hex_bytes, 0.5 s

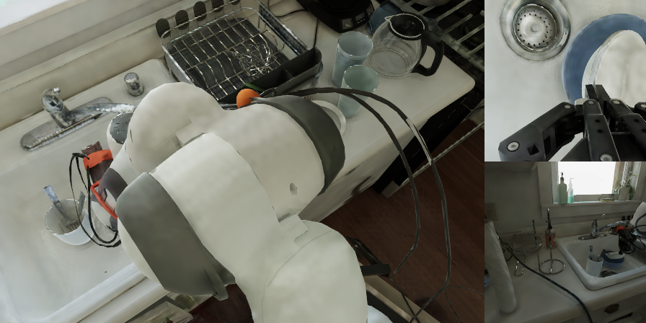R -274 857 397, -23 96 17, -40 -25 88, 3. Camera 816, 0 89 46, 100 0 0

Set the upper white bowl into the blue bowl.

7D57D5947800800800FF4
